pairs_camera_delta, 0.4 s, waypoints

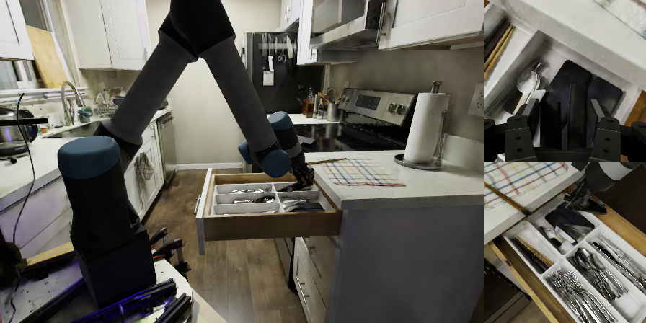R 238 73 910, 43 70 57, 57 28 -77, 41. Camera 373, -1 -94 -34

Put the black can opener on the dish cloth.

position x=+0 y=-56 z=-21 rotation rx=+0.0 ry=+0.2 rz=-0.3 grip=-40
